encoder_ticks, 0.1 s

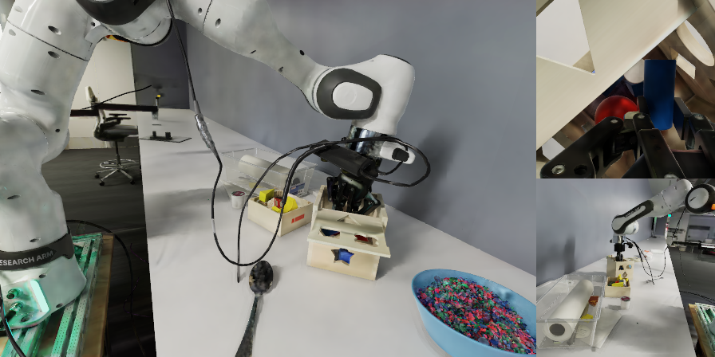R joints -12 27 -9 -93 8 112 -30, 608 -207 82, -11 11 -99, -11 99 12, 27. Camera 211 -623 360, 42 85 -32, 90 -42 5
1910,2357,1941,990,2144,3327,1702,27

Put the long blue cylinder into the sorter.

1913,2351,1941,972,2136,3351,1695,40
